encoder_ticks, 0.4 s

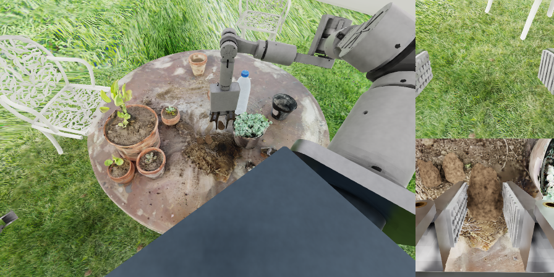R joints -68 49 69 -112 62 99 80, 419 -388 147, 0 -1 -100, -50 -87 1, 29. L joints 75 104 -95 -78 10 43 -19, 602 450 41, 73 2 -68, 2 -100 -1, 81. Torso joints 154. Base. Head -36 54. Camera 47 -36 777, 45 -35 -82, -59 -81 1
1276,2608,2832,775,2756,3173,2955,29,2897,3228,966,1160,2165,2540,1833,81,154,0,0,2048,1643,2667

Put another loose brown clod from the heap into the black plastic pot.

1275,2557,2840,772,2803,3157,2947,26,2897,3228,966,1160,2165,2540,1833,81,154,0,0,2048,1644,2666
